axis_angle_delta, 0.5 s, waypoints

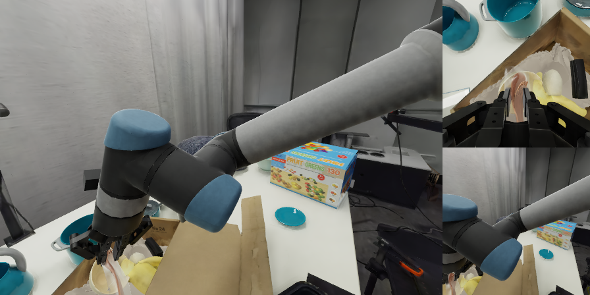R 731 342 133, 42 13 -90, -25 -93 -25, 16. Camera 394 445 444, 51 -79 -33, -84 -54 -2

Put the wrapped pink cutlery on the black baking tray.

position: 1.4 0.5 5.6; rotation: 0.25 0.90 0.36 7.3; gripper: 0.0
